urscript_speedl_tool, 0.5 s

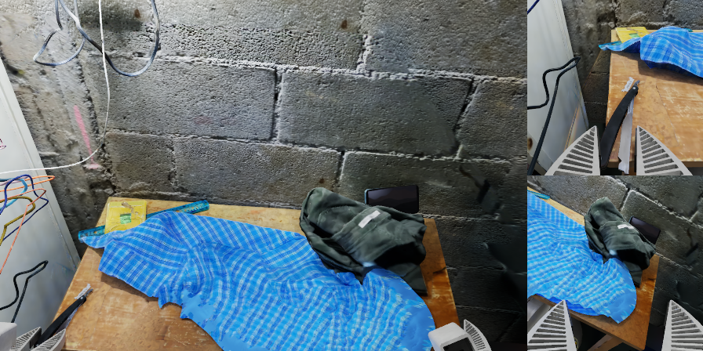R 277 689 361, 4 64 77, 91 -35 24, 119. L -423 897 481, 6 60 80, 100 0 -7, 44. Camera 917, 1 68 74, 100 -2 0

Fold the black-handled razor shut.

speedl(in_tool([0.000, 0.000, 0.000, 0.00, 0.00, 0.00]), a=5) # right
rq_move(3) # right
speedl(in_tool([0.001, 0.022, 0.000, -0.06, 0.00, 0.04]), a=5) # left
rq_move(217) # left
